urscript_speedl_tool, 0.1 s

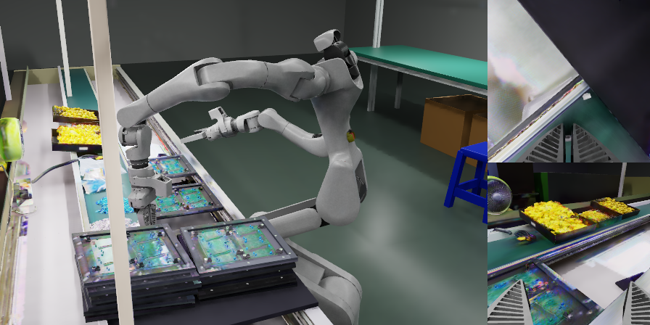R -246 698 2252, -86 33 38, 40 -2 92, 118. L -301 794 1486, 7 100 -3, -35 0 -94, 7. Base. Camera 806, 0 34 94, 100 0 0

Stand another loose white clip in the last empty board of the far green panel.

speedl(in_tool([0.000, 0.000, 0.000, 0.00, 0.00, 0.00]), a=5) # right
rq_move(5) # right
speedl(in_tool([-0.011, -0.013, -0.007, -0.01, -0.02, 0.04]), a=5) # left
rq_move(212) # left
set_base([0.000, 0.000, 0.00])
